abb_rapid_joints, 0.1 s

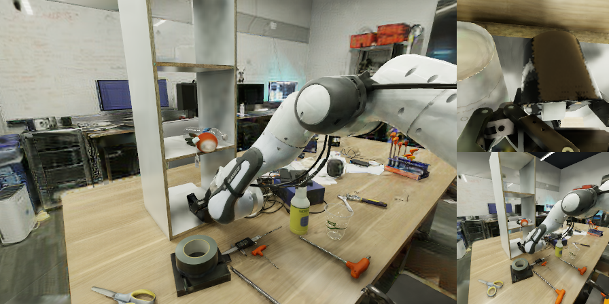R joints -6 61 11 -92 -5 195 -7, 809 52 58, 66 11 -74, -15 99 2, 69. Camera 78 430 551, 78 -55 -29, -57 -82 -1
MoveAbsJ [-6.4,61.1,10.5,-92.1,-5.5,194.6,-6.9], vmax, fine, tool0;
g_MoveTo 68.7;

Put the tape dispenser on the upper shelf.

MoveAbsJ [-6.7,61.2,10.8,-91.5,-6.6,192.9,-8.0], vmax, fine, tool0;
g_MoveTo 27.5;
